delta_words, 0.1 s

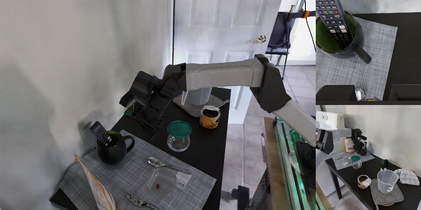R -40 455 459, -45 88 15, 37 3 93, 13. Camera 558, -2 57 82, 100 3 0

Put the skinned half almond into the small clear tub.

R right 16 up 20 near 38 tipaway 1 ccw 3 tipright 2 close 6
